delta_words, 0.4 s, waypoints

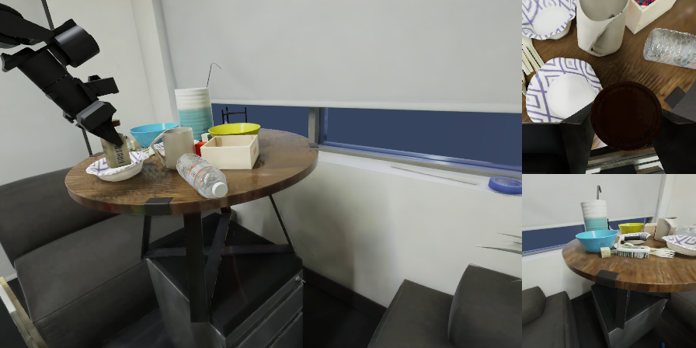R -335 118 556, 34 87 34, 70 0 -71, 41. Camera 230, -2 36 93, 100 5 0

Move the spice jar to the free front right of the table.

R right 32 down 18 near 34 tipaway 0 close 41
